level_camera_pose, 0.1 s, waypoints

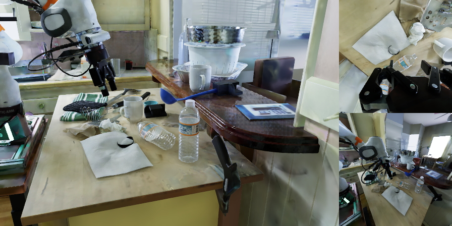R -210 257 920, 28 96 -6, 15 2 99, 77. Camera 440, 0 34 94, 100 0 0
R448564480528596494515502599077

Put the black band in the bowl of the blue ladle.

R455580470533594493518501598077
